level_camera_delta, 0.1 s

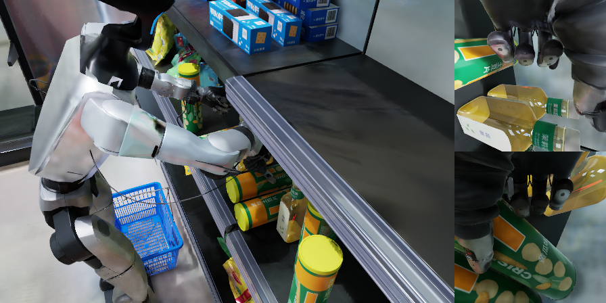R 112 635 680, 67 71 -21, 32 -53 -78, 61, tips -12 -56 143, -11 -142 140, 8 -81 91, 21 -85 88, 33 -90 77. L 15 534 868, 51 13 -85, 74 46 50, 65, tips -45 74 111, -37 164 107, -15 99 72, 1 101 74, 16 98 65. Camera 710, 0 63 78, 100 0 0

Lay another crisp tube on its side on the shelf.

R499519498500499500480t500501500 L500500500
